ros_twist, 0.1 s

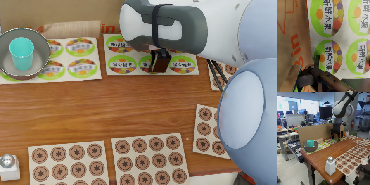R 676 -38 3, 0 0 -100, -100 -1 0, 85. Camera 159 196 861, 43 -20 -88, -8 -98 19

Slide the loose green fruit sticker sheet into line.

twist: {linear: {x: -0.033, y: -0.006, z: -0.010}, angular: {x: 0.05, y: 0.03, z: -0.24}}
gripper: {position: 0.085}
